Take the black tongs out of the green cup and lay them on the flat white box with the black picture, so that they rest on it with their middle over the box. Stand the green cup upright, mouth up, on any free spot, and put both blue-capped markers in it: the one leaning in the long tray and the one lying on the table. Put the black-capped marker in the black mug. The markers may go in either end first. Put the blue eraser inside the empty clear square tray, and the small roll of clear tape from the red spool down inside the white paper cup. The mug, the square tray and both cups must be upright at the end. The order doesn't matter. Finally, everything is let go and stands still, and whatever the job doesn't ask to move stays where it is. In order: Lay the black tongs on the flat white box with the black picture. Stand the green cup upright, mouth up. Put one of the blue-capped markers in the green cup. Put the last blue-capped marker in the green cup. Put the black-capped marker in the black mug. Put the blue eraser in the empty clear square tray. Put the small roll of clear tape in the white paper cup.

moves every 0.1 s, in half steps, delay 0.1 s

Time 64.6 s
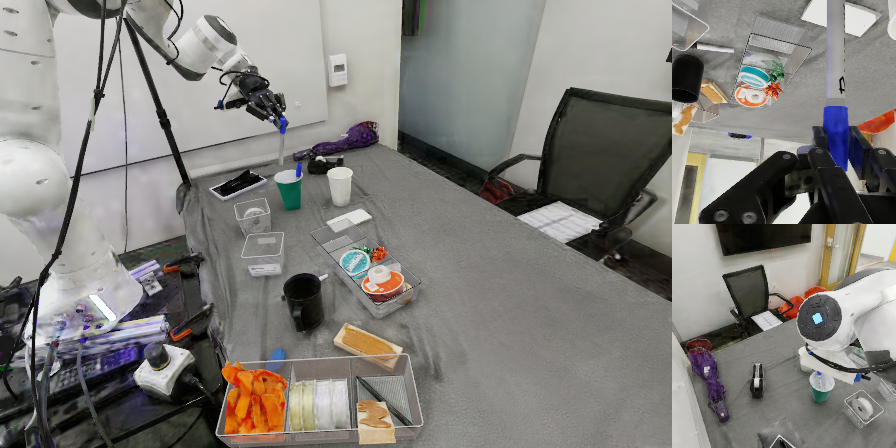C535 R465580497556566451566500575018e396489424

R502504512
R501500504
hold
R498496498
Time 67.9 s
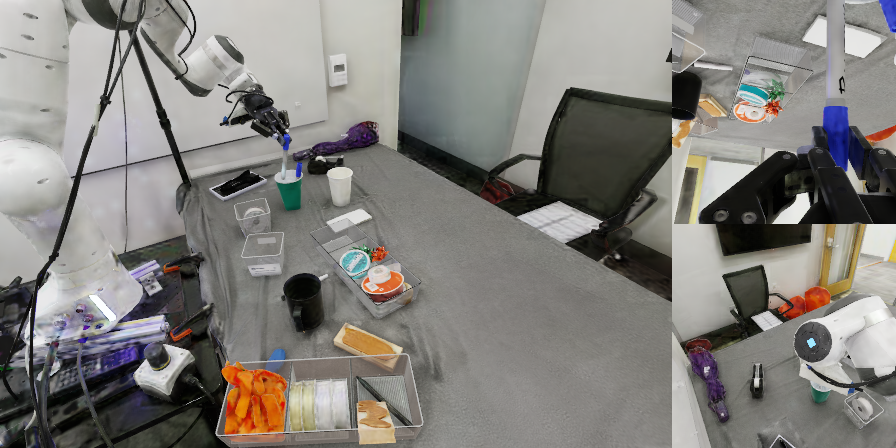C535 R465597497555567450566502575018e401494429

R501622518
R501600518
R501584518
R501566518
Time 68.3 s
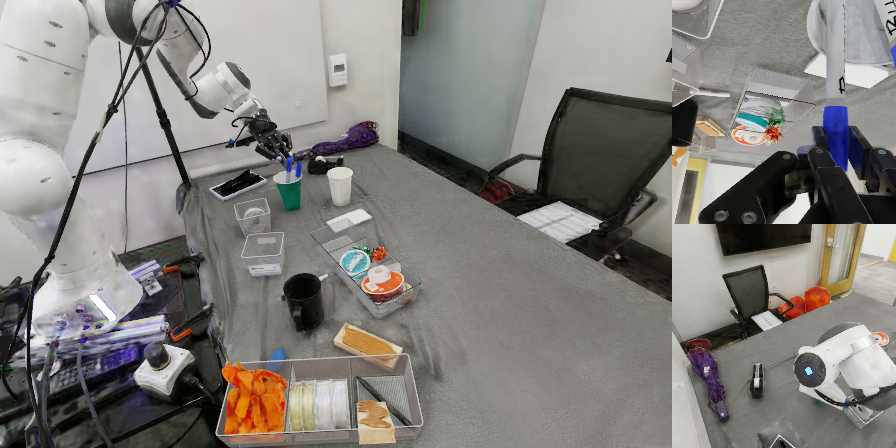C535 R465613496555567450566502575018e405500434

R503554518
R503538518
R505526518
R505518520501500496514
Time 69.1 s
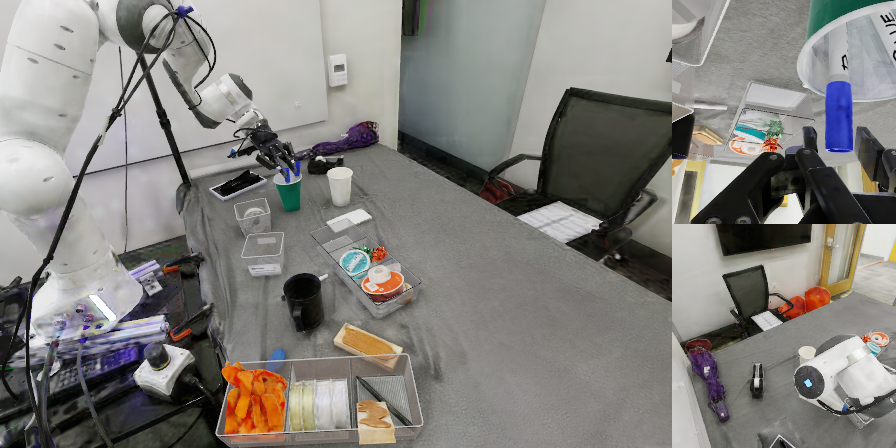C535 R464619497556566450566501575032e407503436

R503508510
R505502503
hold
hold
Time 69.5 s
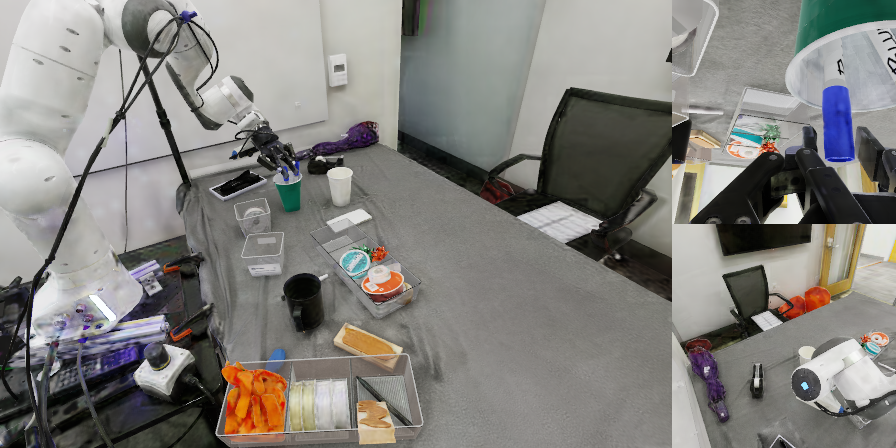C535 R465620499556566450566500575032e407504437

R498496498
R497496496
R497498496
R497498496
R497498496
R497498496
R497498496
R497498496
R497498496
R497498496
R497498496
R497498496
R497498496
R497496496
R498496498
R500496498
R500496498
R500496498
R500496498
R500496498
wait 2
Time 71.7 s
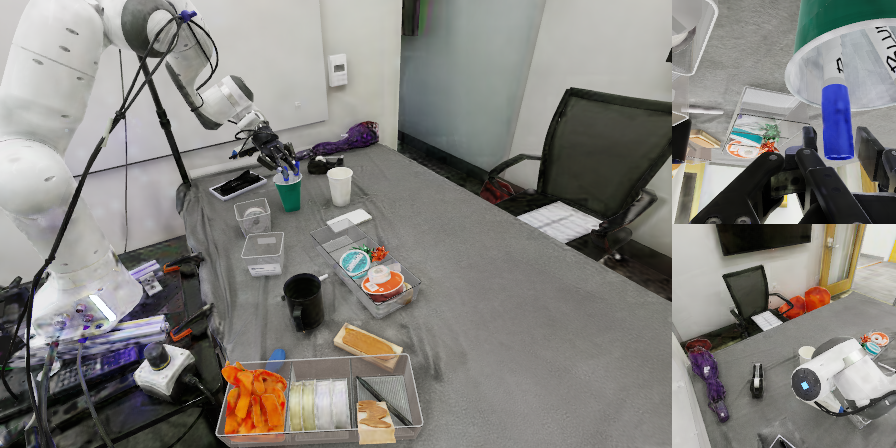C535 R465620499556566450566500575032e407504437

hold
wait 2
R491476507
R482452515
R476430514501496506500
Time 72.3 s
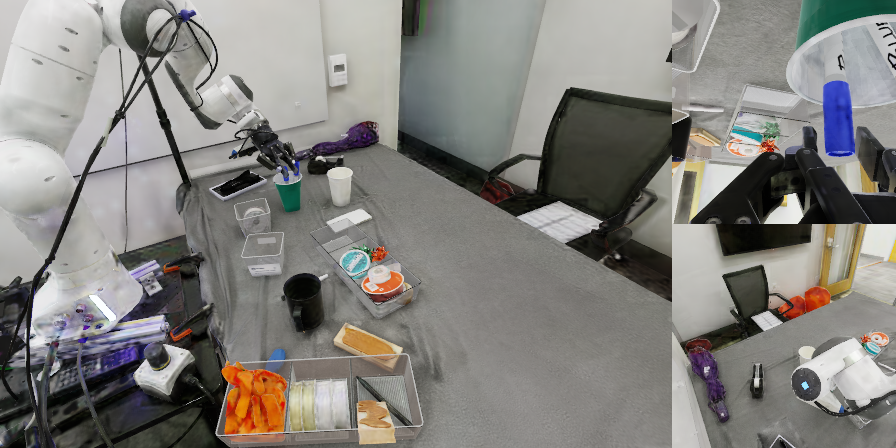C535 R464618499556566450566501575032e406503436

R473420512502490512500
R492450459503474534500
R510488402503458552500
R531530352506446568500
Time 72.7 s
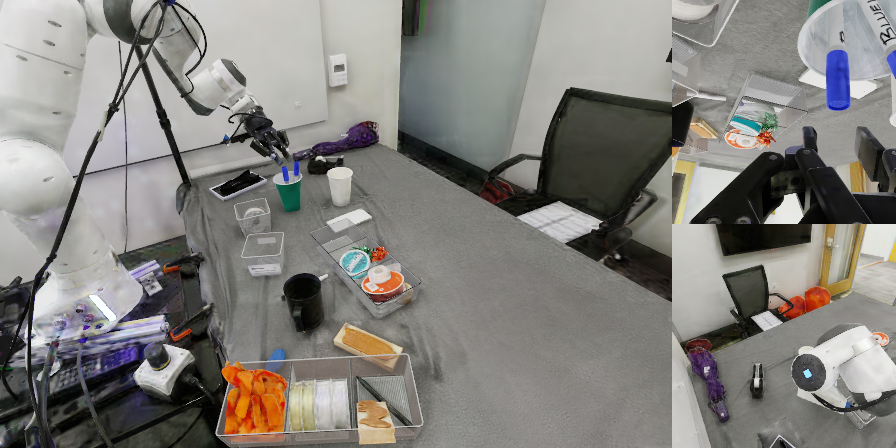C535 R461609498552573455557510581032e403496429

R541550320509440574500
R536558317509438574500
R516540370509454551500
R510536389509456549500
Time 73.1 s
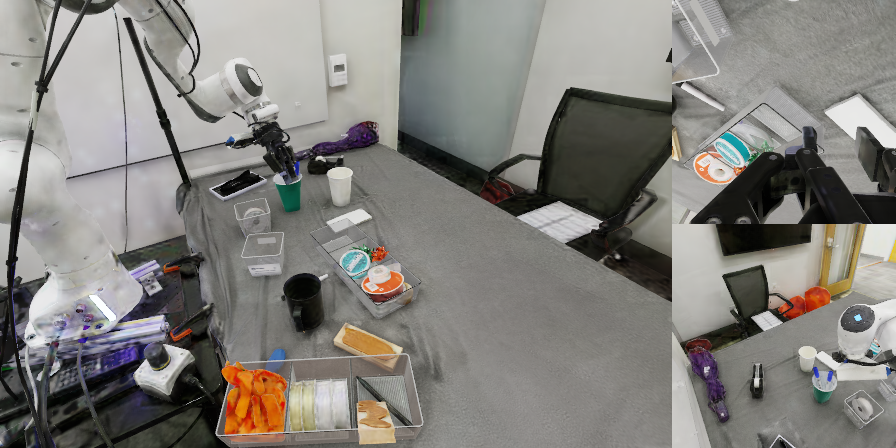C535 R469617471531590468526524593032e401486412

R499524437509466533500
R508530428508462541500
R514524443509470533500
R525534422510464543500
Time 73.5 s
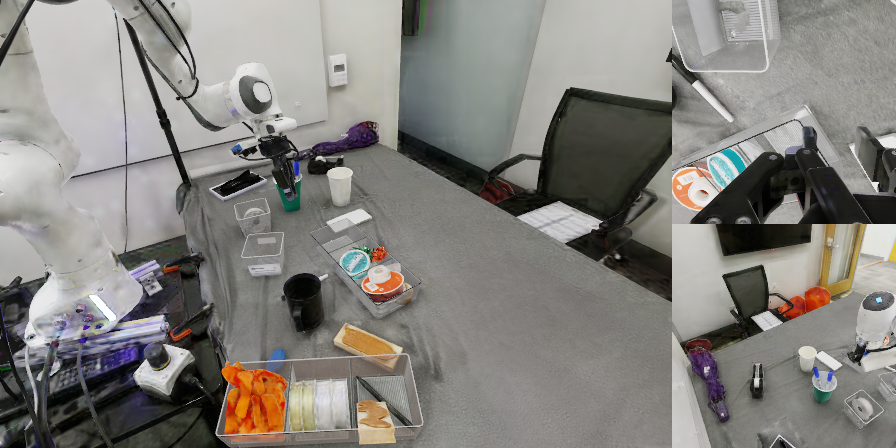C535 R469622459516595473504527596032e401484405

R526526440511470533500
R532538417510462543500
R528534441511470533500
R534548414511462545500
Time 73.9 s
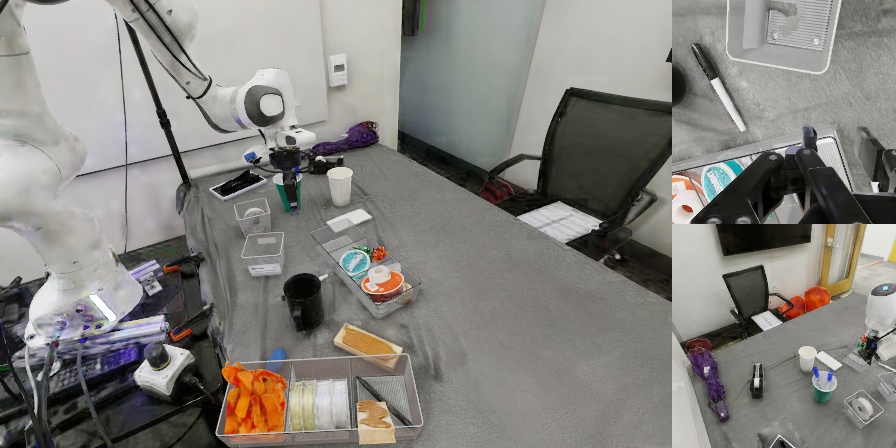C535 R472625445501597477482523596032e404484400

R540556387508456555500
R551562361507450566500
R559558364509456561500
R561556378510462555500
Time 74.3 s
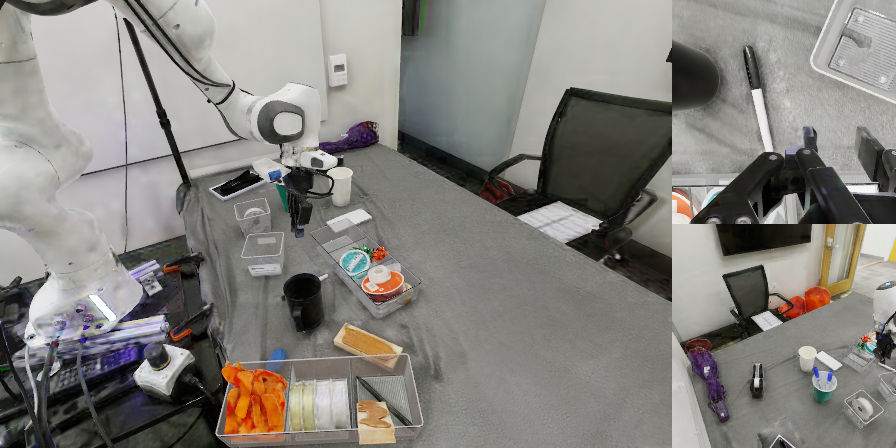C535 R475630423479595475454513588032e412488394

R550544414508472541500
R542532443506480529500
R533520475505490518500
R527512494501494508500
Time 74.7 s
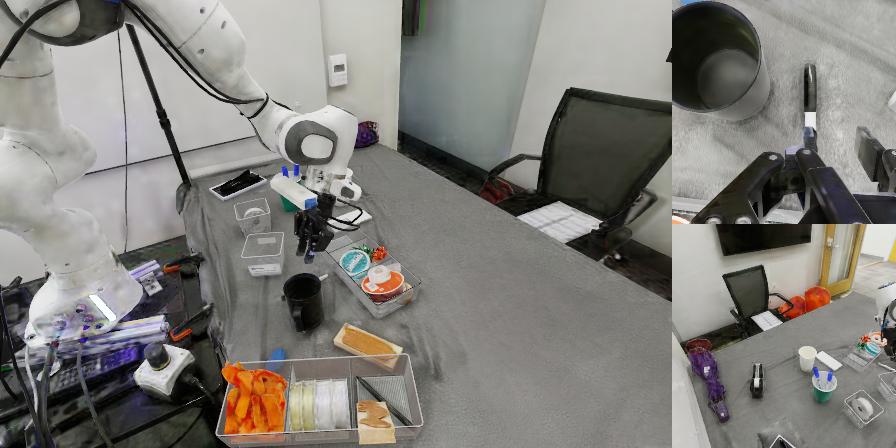C535 R479635410466590475442501581032e421494388

R525508503
R521508503
R521508503
R519508503
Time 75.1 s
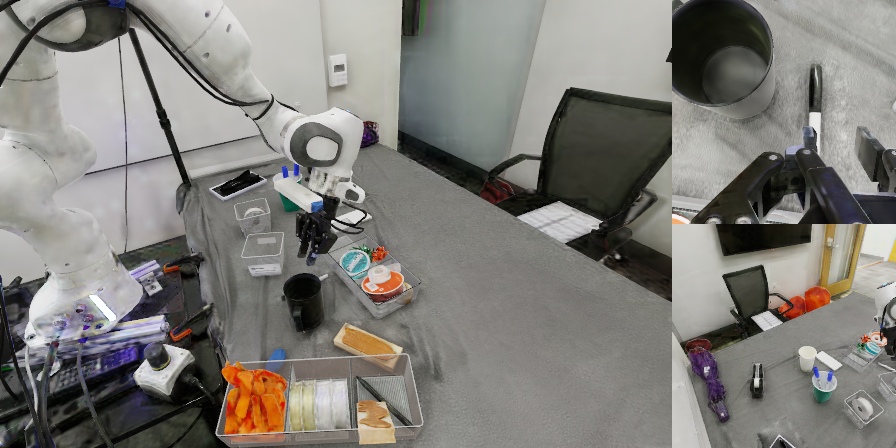C535 R480635410465590475441500581032e422496388

R519508503
R514508502
R508508499
R504504497
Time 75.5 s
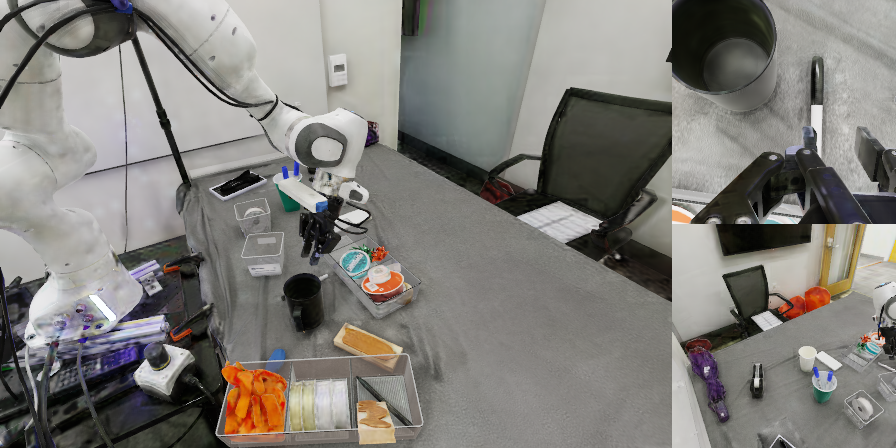C535 R482636411464590475441499581032e424497388

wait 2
R500496498
R498496498
R498496498
R498496498
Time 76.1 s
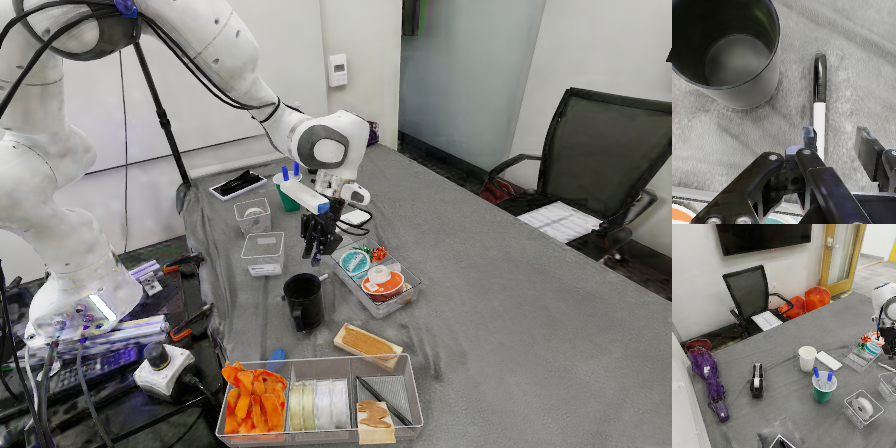C535 R482637411464590474441499581032e425498388

R498496498
R498496498
R498496498
R498496498
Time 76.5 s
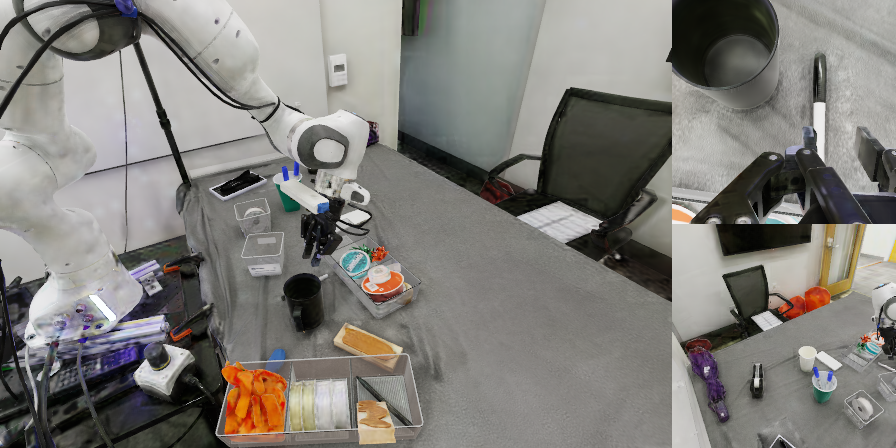C535 R482636411464590474441500581032e425498388

R498496498
R498496498
R498498498
R496500499
R496500499
R496502499
hold
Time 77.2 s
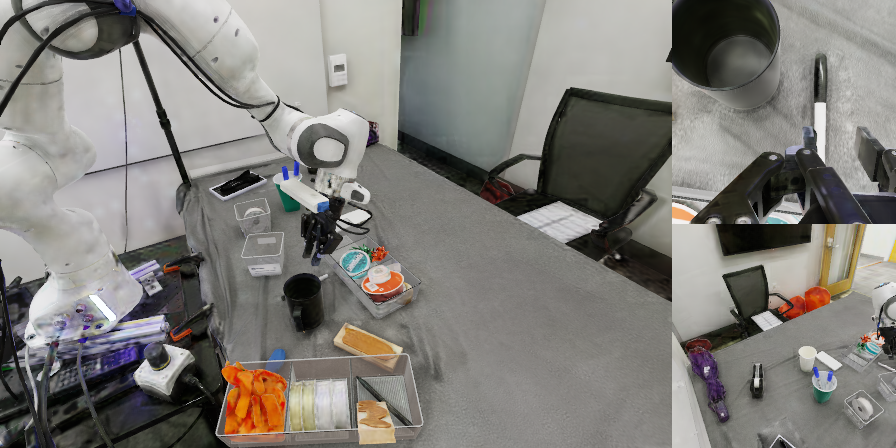C535 R482636411465590474441500581032e424497388

hold
hold
hold
hold
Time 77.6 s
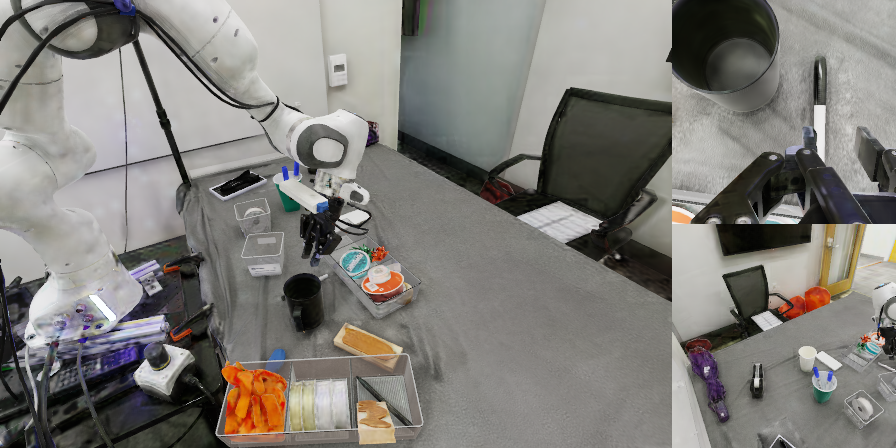C535 R482636411464590474441500581032e424497388

hold
R495524497
R491550493
R486572490
R487592492
R490586497
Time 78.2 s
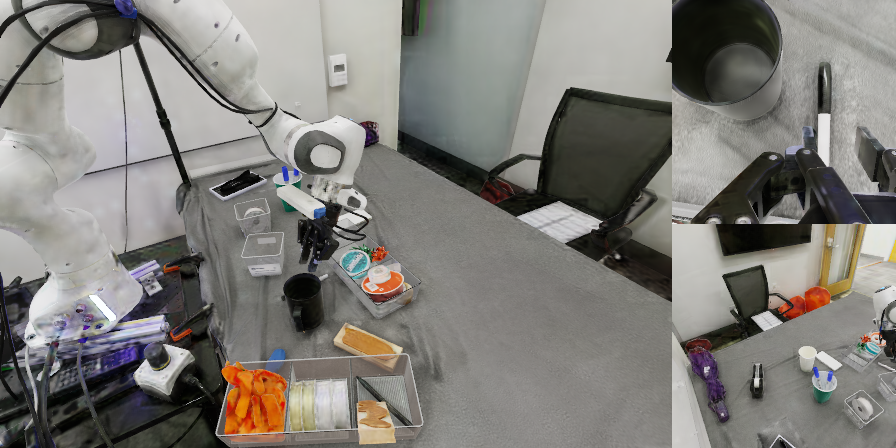C535 R479641408465589473441501580032e425499388

R492574501
R499558504
R503548506
R503542508
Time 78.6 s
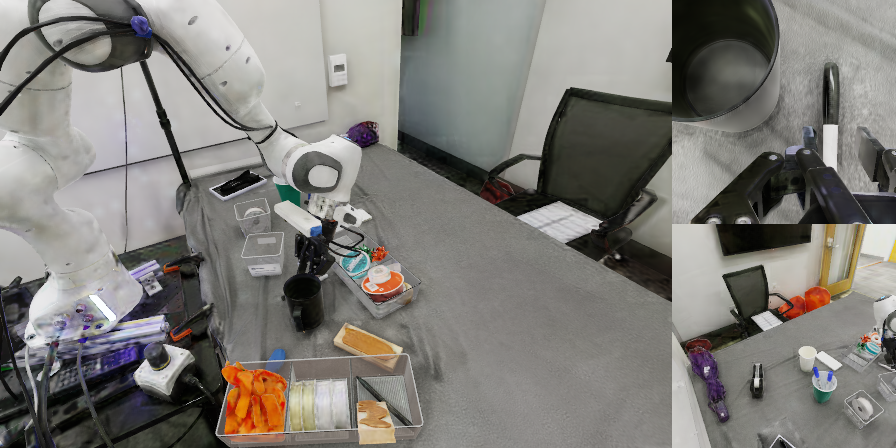C535 R477649406464589473441501580032e428502387

R503540508
R505534509
R505528509
R507524509
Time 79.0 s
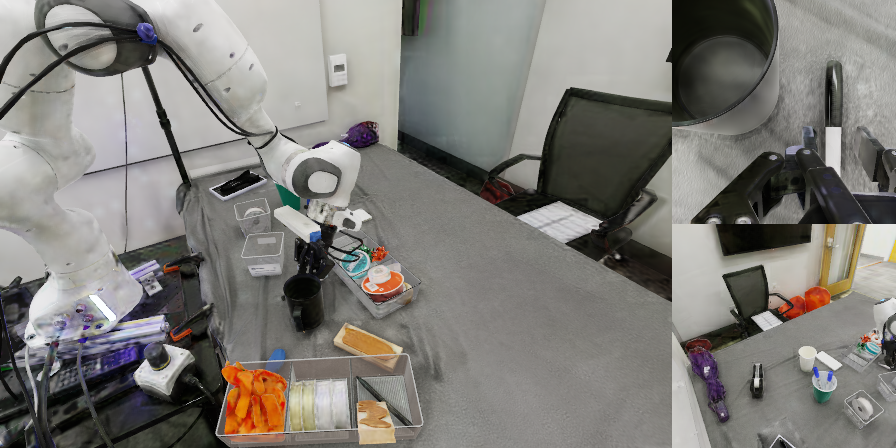C535 R477651406464589473441501580032e429503387

R507520509
R507520509
R508520511
R507518509
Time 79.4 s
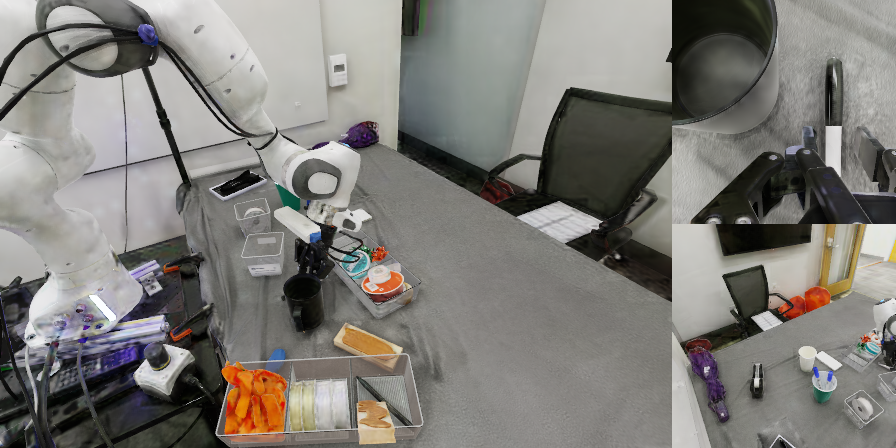C535 R477652407465590473441501581032e430503387

R505514505
R507508503
R508502501
R508498501
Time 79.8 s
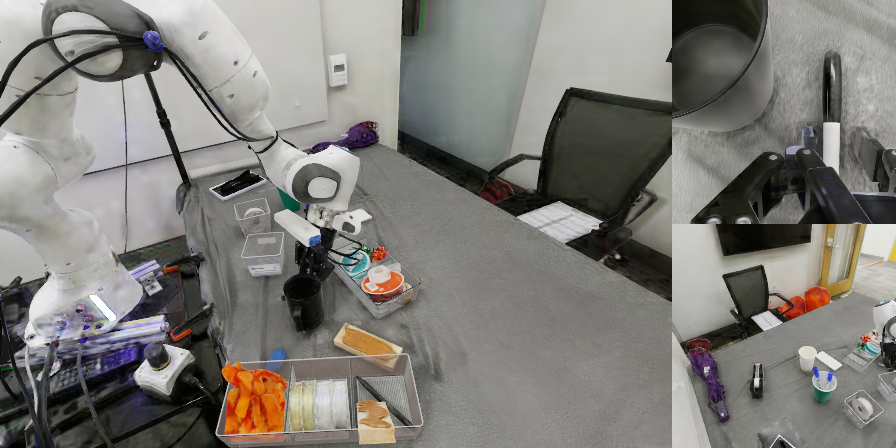C535 R477654407465590474441500581032e431504387

R506498501
hold
hold
hold
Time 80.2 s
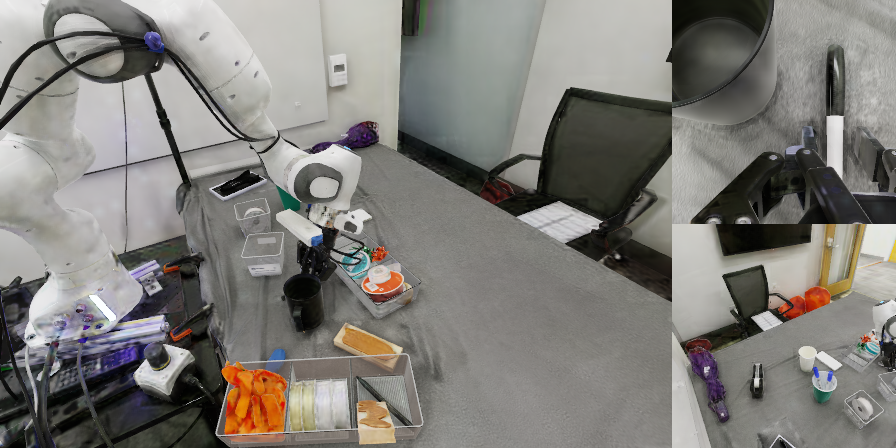C535 R478654407465590474441500581032e431505387

R496498499
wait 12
R500500500
R500502500
R500502500500502500468
R500502500500502500468
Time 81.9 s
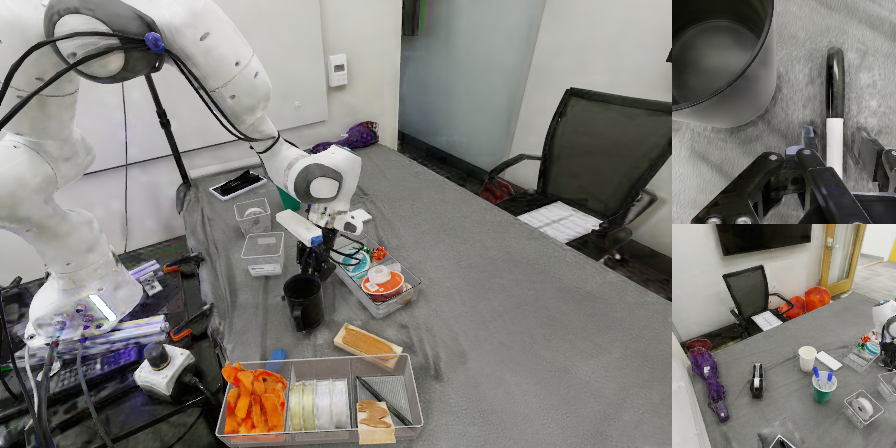C535 R478654407465590474441500581029e431505387

R500502500500502500471
R500502500500502500480
R500502500500502500489
R500502500500502500490
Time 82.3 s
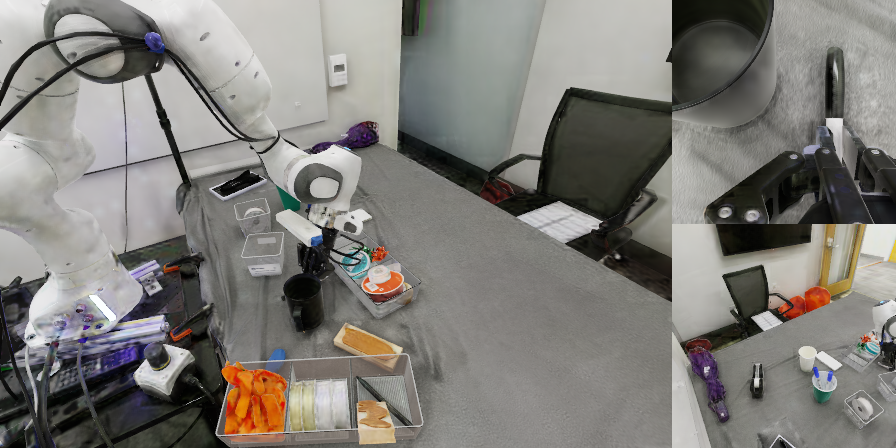C535 R478654407465590474441500581010e431505387

R500502502500502500490
R500502500500502500490
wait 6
R500478502
R500454502
R500418502506498497490
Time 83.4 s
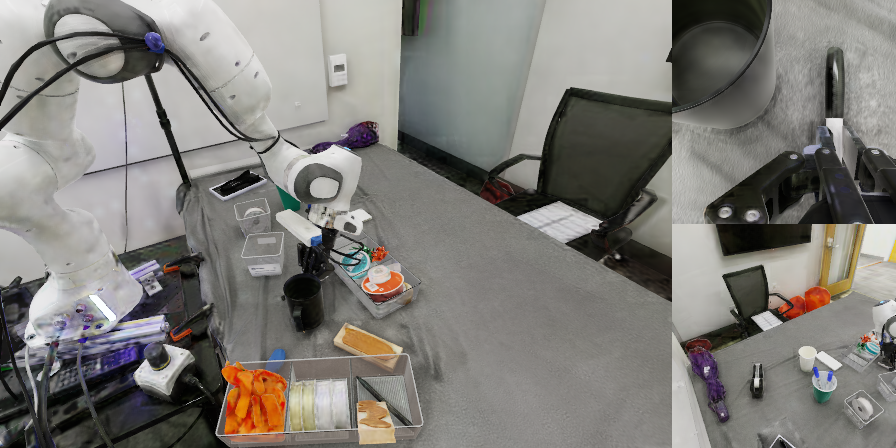C535 R477654407464590474443500582010e430503387

R502382500509494493490
R499342496525484480490
R492316487538478468490
R486312474552470452490
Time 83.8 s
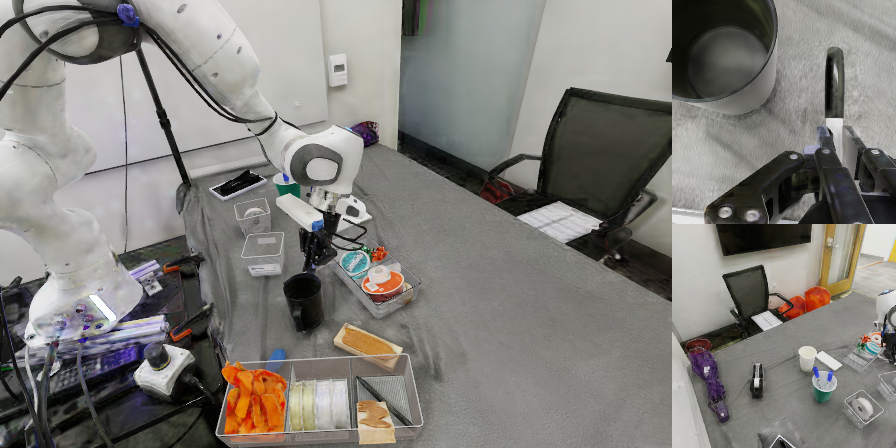C535 R481638411469594484441494580010e419495387

R478324461555468446490
R471372452538474452490
R470404444532474453490
R473438453521478461490
